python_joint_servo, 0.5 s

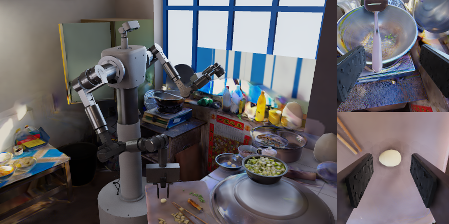R joints 120 -81 -72 -81 -2 113 46, 435 -473 57, 0 -1 -100, -92 -39 0, 42. L joints -130 -98 67 -94 96 134 -73, 261 635 361, -69 38 -62, 47 88 0, 62. Camera 904 -1674 986, -32 88 -34, 94 34 0
right.servo_j([2.101, -1.406, -1.249, -1.418, -0.034, 1.971, 0.800])
right.gripper.move(0.042)
left.servo_j([-2.269, -1.718, 1.161, -1.640, 1.671, 2.341, -1.278])
left.gripper.move(0.062)

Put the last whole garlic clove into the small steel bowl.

right.servo_j([2.080, -1.413, -1.245, -1.365, -0.025, 1.886, 0.800])
left.servo_j([-2.260, -1.719, 1.156, -1.645, 1.670, 2.341, -1.282])
